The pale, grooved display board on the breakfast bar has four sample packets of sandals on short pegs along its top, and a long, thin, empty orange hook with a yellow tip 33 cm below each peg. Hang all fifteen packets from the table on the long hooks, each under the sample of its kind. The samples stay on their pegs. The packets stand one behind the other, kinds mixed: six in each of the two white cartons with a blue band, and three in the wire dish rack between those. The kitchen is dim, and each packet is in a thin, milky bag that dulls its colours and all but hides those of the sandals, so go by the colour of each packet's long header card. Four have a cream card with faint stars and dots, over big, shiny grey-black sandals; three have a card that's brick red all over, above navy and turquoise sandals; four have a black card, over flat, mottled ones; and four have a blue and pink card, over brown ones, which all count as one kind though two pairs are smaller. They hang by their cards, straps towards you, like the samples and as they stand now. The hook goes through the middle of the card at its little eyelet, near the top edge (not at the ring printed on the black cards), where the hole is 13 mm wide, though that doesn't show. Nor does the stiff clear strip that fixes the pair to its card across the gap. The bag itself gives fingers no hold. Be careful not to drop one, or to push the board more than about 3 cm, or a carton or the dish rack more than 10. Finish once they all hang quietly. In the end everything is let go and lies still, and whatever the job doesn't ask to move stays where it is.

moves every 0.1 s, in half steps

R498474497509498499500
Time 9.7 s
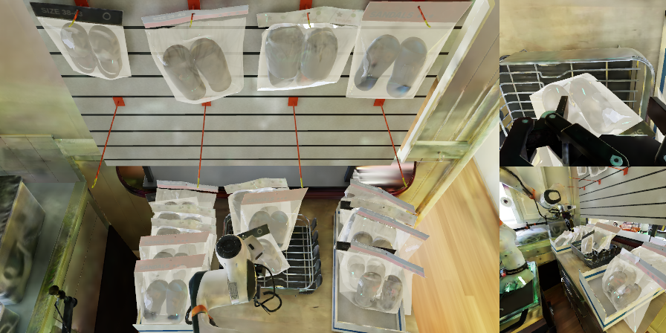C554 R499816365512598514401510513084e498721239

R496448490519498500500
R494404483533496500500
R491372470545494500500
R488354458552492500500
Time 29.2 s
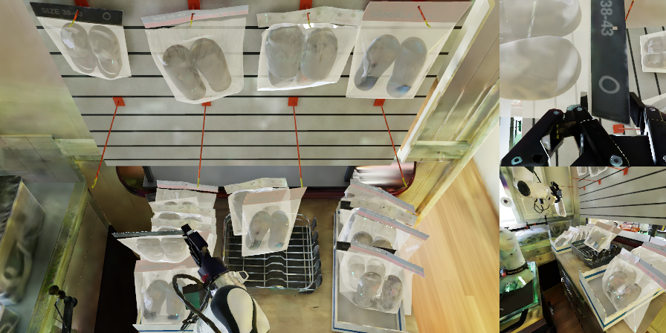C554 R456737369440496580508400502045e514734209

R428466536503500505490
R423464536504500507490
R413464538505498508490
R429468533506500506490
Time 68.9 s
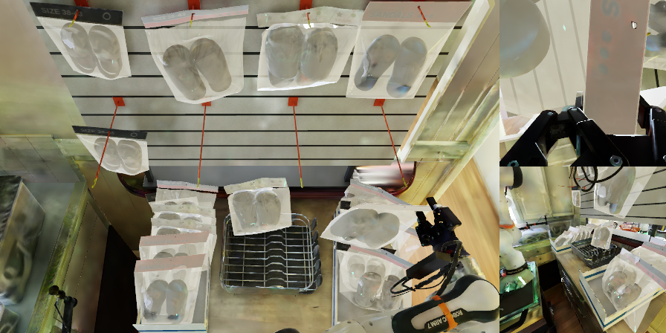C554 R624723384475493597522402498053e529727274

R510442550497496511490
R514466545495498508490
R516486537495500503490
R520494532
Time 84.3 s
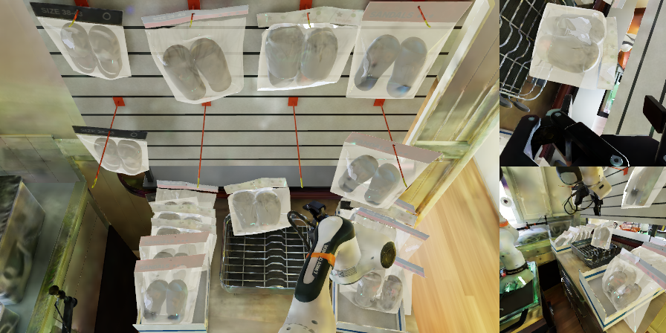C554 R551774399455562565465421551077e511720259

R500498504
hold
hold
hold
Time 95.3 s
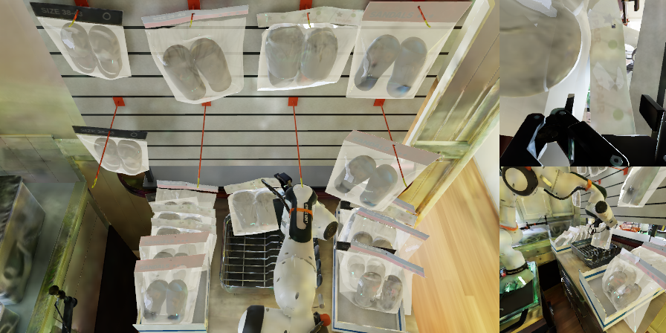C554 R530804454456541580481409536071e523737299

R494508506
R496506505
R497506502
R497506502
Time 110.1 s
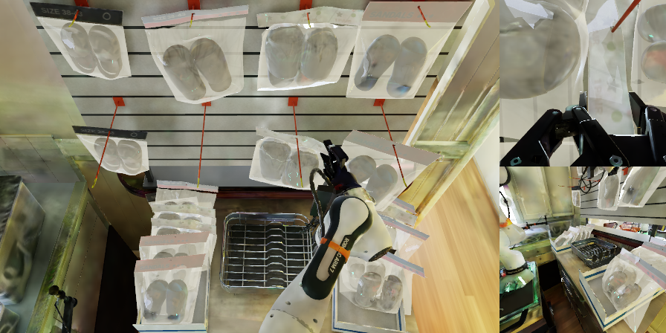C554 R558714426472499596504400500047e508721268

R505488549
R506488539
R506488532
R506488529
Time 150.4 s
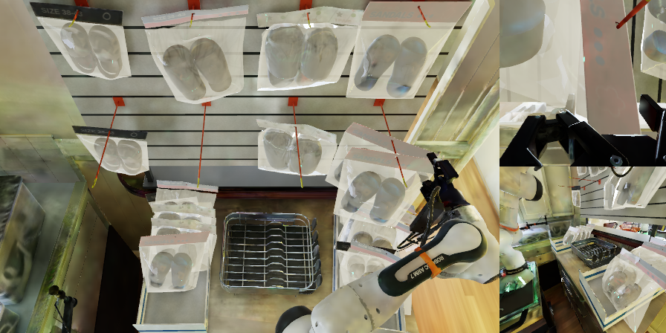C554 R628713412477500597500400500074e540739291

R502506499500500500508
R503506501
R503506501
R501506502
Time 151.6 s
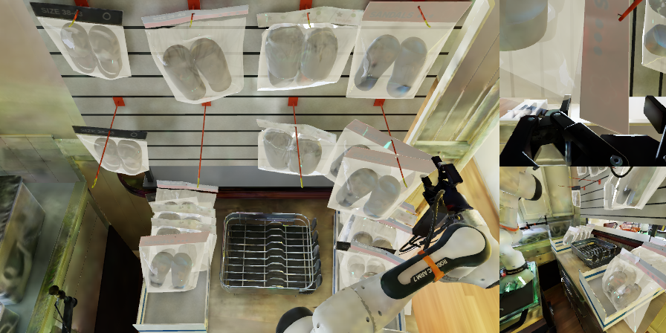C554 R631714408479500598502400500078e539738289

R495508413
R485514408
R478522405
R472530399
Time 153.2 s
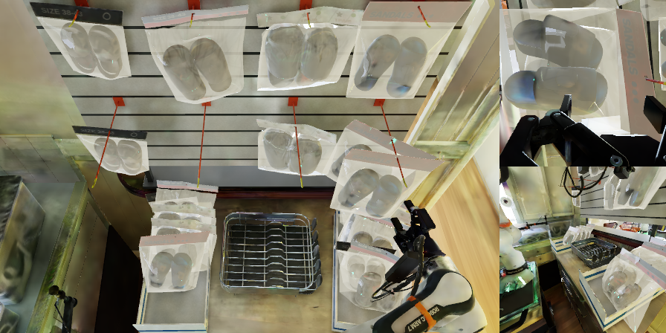C554 R608732384475505597515402509078e519722261

R423522494492500517500
R415528496489502521500
R433520495492502517500
R430522494492502517500
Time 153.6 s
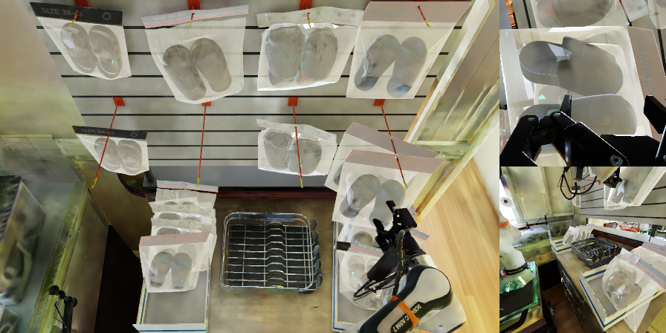C554 R597736386473508596522404514078e515721255

R429526492491502515500
R421532495489500516500
R436524493491500513500
R436526493491500513500
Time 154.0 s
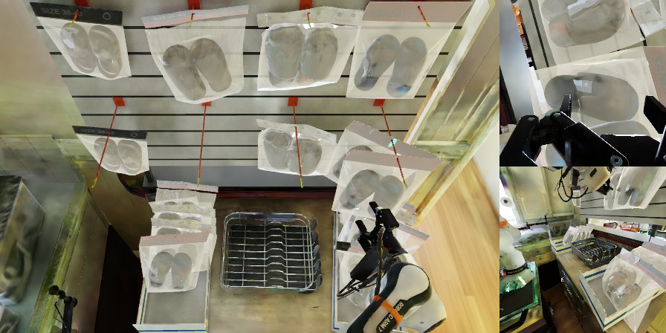C554 R586741387471511595528406519078e511720250

R435530491489502512500
R426538492487502513500
R443526491490502511500
R441530489490500511500
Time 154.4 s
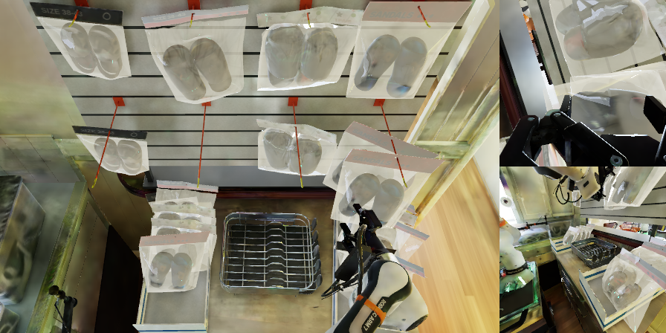C554 R575747388470515594531408525078e508720246

R439534489489500509500
R430542490486500508500
R446530489490502506500
R443532488490500506500
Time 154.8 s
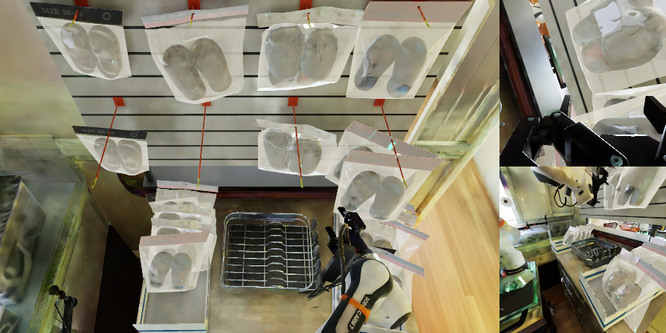C554 R565753389468520593533411531078e506720243

R442536487488500507500
R434544489485500507500
R449534490489500505500
R446534489489500505500
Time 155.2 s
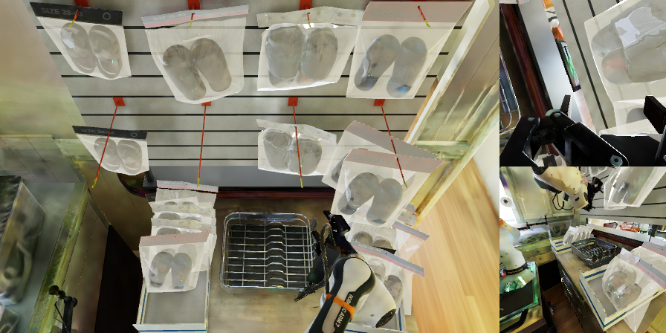C554 R556760389466525590533413537078e503721240

R443536488489500505500
R434544489487500506500
R449532490489502505500
R448534488488500503500
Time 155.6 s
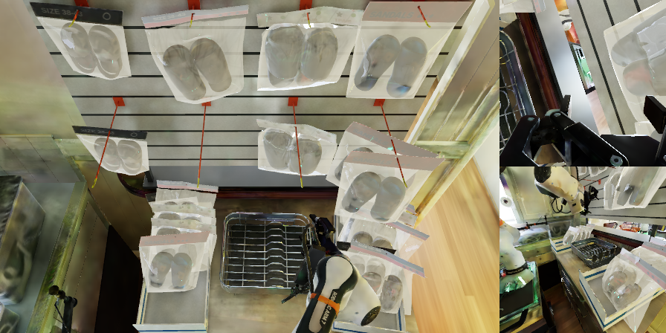C554 R546767389464530588533416543078e502721238

R445534487489500502500
R435542486488500503500
R449530487489502502500
R447532486491502501500
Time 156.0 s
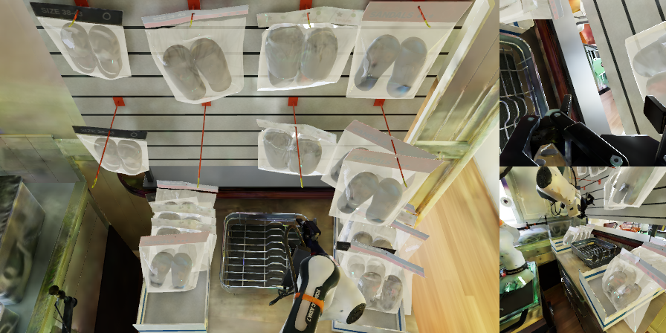C554 R537774389463536586532418548078e500721236

R443532484490500499500
R434540482490500499500
R450528484493500500500
R449528482493500500500
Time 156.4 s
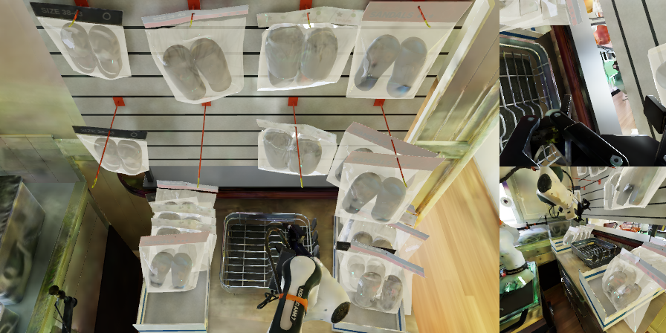C554 R527781387462541583528420553078e498722234

R444530483493502497500
R434536482492502495500
R447526483
R446524482496502498500
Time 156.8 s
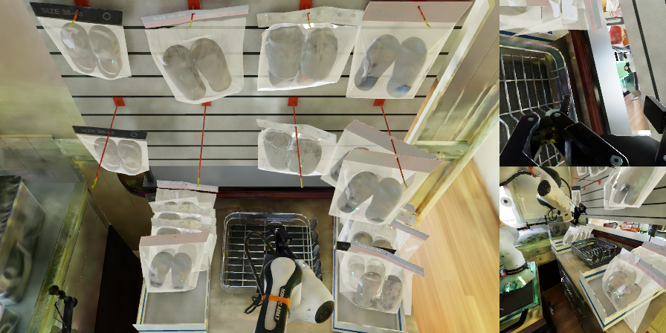C554 R518788385462547580523421557078e497722232

R445526480496502498500
R435534479495500496500
R447524483
R445522480500500496500
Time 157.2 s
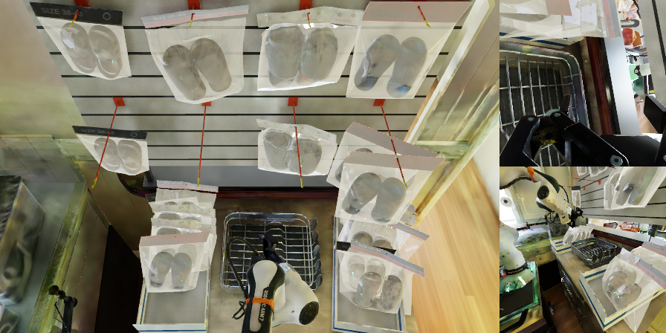C554 R508795383463552577518423561078e495723231

R442524479501500494500
R431528477499500491500
R448520481500500493500
R444518478505498492500
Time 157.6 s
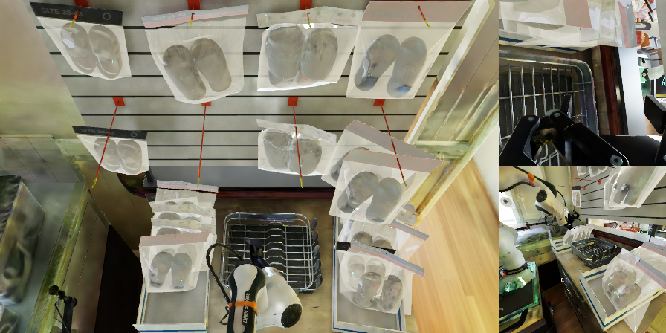C554 R498801380464556575513423563078e494724229

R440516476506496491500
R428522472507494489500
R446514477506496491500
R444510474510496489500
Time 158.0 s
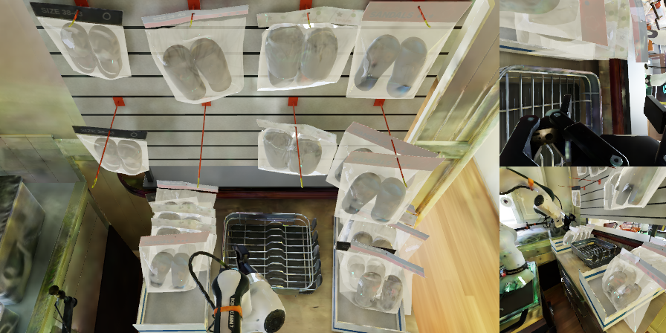C554 R488805377465557575506422562078e493724227

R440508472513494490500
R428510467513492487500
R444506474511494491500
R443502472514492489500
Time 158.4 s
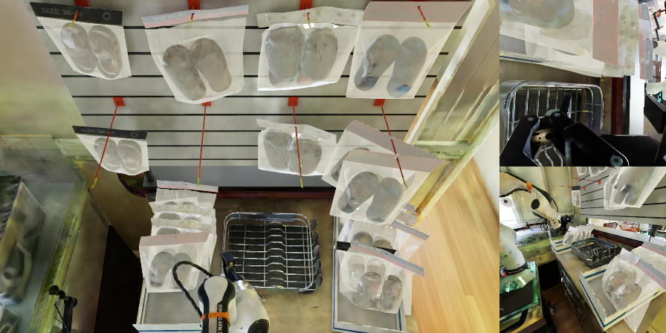C554 R478809373466556575498419559078e492725225

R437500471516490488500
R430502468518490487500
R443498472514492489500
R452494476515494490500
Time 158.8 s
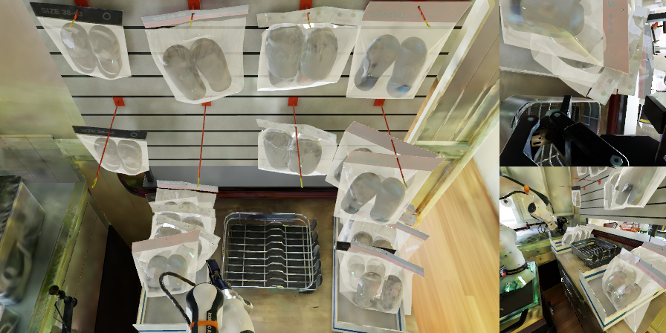C554 R468811368465554576489417554078e489727222

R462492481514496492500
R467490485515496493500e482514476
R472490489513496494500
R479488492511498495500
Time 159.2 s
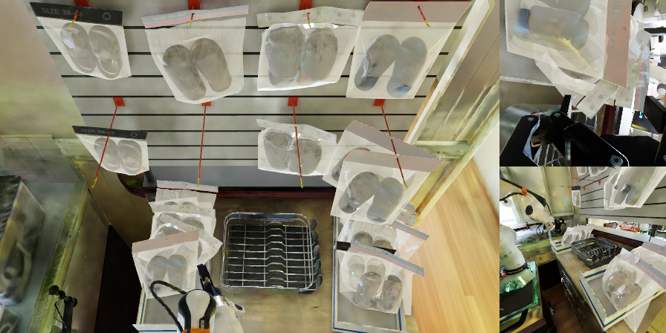C554 R462813365465553577484415550078e487729219

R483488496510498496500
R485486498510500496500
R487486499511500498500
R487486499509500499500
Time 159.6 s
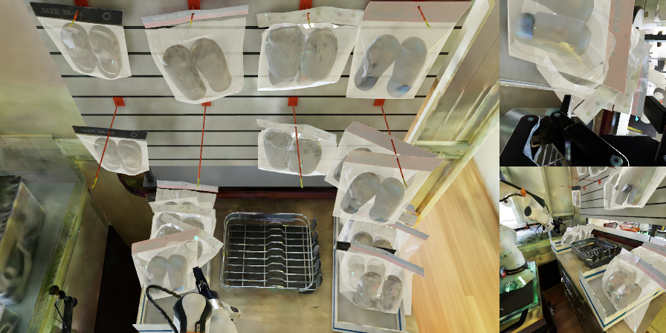C554 R459813363465552578480415548078e485730218

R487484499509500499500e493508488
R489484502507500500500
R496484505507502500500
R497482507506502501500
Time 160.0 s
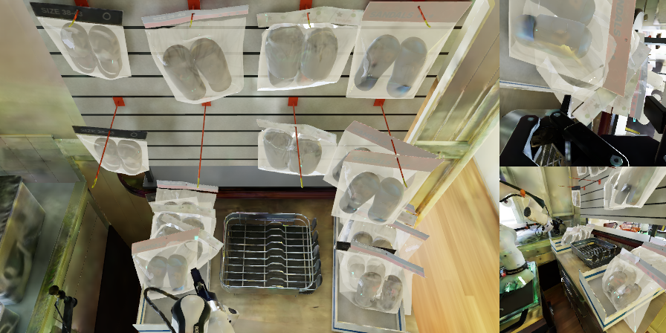C554 R457814363465552578479414547078e484730217

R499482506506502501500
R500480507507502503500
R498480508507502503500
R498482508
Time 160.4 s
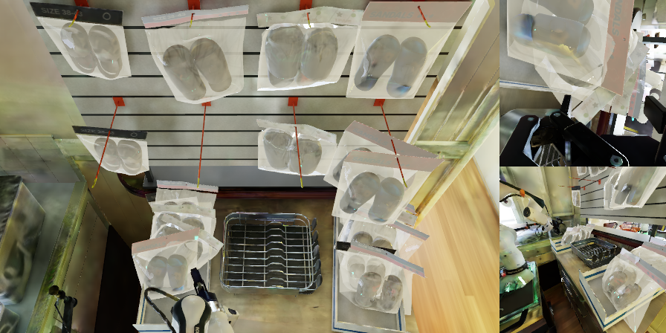C554 R457813363465551579479414546078e484730217

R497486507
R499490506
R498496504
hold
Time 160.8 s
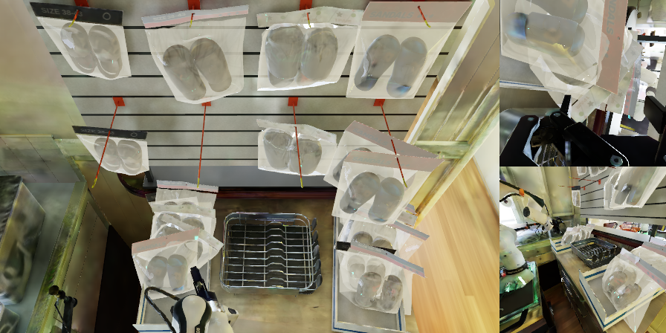C554 R457811363466549580480413545078e484731216

hold
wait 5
R500498504e500498504
R510490515500496504500e500496507
R521476529503494508500e498496508
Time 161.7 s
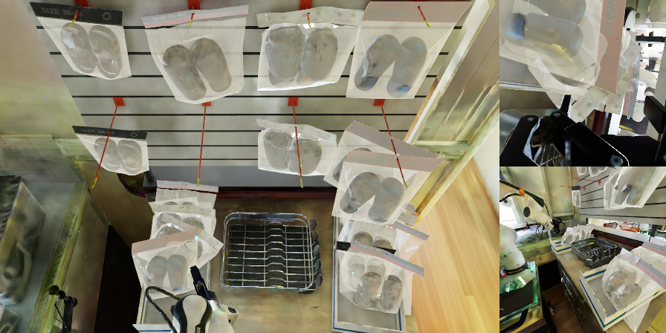C554 R457810364464548580480412544078e483731216

R538460542505490511500e496496509
R554452544503486517500e494496509
R563450536501482521500e493498507
R571456519495480522500e492502503
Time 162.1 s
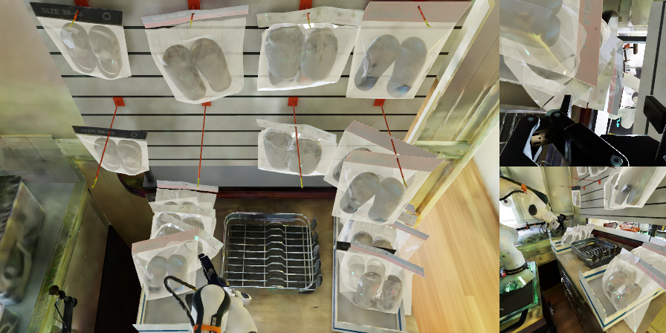C554 R465802373455542579483409538078e482730219

R574466494489478524500e491504496
R574478468482476523500e487508491
R571490439476476522500e486510485
R564504418472478522500e484514482
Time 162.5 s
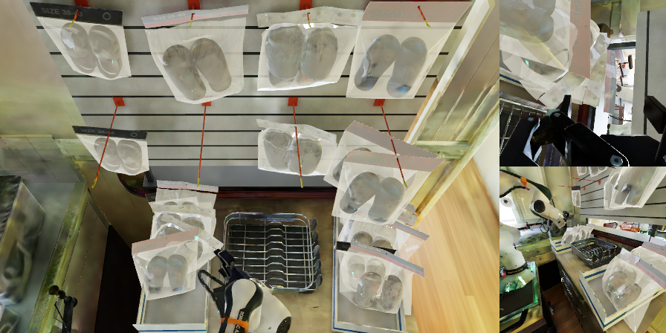C554 R477797371441540570487410541078e480729221

R554512402466478521500e485514479
R545520394465482520500e485514479
R534522396465484520500e486514481
R523520408467488516500e486514481
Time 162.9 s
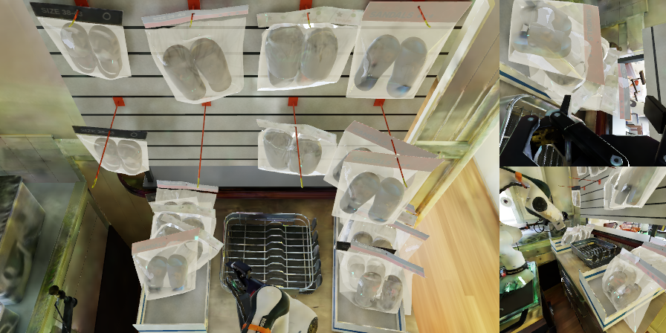C554 R485799359430542558491414551078e479730221

R511518427474492511500e488512481
R501514450481496507500e493512481
R497512464484498505500
R495512473488500503500
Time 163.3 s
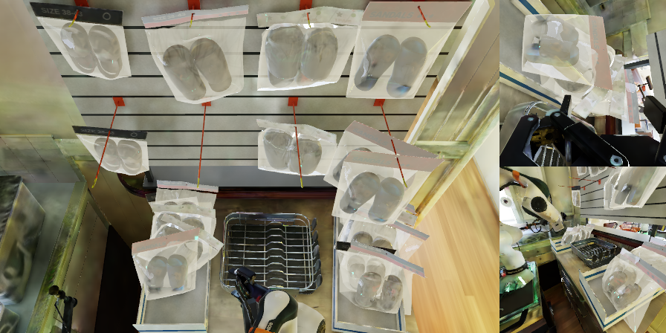C554 R486799355428542554492417554078e478730221

R496512474488500503500
R497512476488500503500
R497510476489500502500
R497508480491500501500
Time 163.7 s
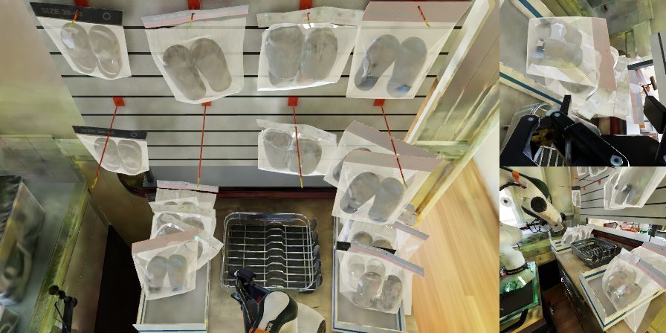C554 R487800353427544553492418557078e478731220

R496504486494500501500
R496502493
R496500498
hold
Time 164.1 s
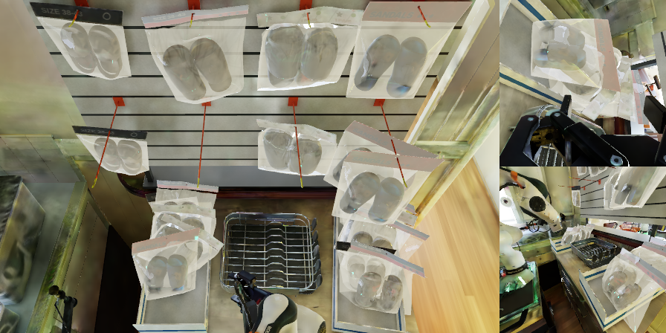C554 R486801352427544552493419559078e477731219

hold
hold
hold
hold
